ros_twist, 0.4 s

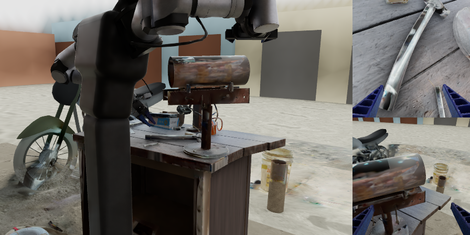R 338 -378 483, 62 76 -19, 77 -63 0, 103. L 268 181 90, 59 -40 -70, -19 -91 36, 80. Camera -521 -1144 417, 57 80 -19, 81 -58 0

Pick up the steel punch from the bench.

right_twist: {linear: {x: -0.015, y: 0.122, z: 0.056}, angular: {x: 0.05, y: -0.02, z: 0.41}}
right_gripper: {position: 0.103}
left_twist: {linear: {x: 0.007, y: -0.175, z: -0.095}, angular: {x: -0.04, y: 0.61, z: 0.20}}
left_gripper: {position: 0.048}
